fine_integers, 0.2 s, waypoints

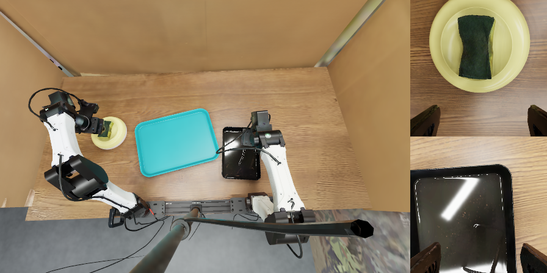R 282 -254 164, 35 -7 -93, -17 -99 1, 63. L 350 448 168, 17 9 -98, -7 -99 -10, 67. Camera 23 -49 940, 33 0 -94, -3 -100 -2
28152,-25409,16366,30380,-2511,5599,6305,35018,44758,16845,-30300,1166,-2623,6667

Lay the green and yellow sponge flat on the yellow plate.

done
